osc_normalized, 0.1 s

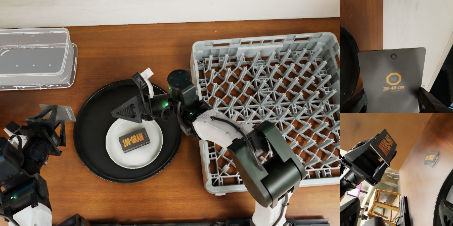R 310 132 202, -11 99 -9, 43 -3 -90, 78. L 297 291 227, 93 -21 -32, 34 8 94, 48. Camera 23 -7 900, 37 1 -93, -3 -100 -2

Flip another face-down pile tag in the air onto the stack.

[-0.066, -0.036, 0.026, 0.010, 0.129, 0.045, -0.68, -0.054, -0.089, 0.026, -0.018, -0.082, -0.091, 0.01]
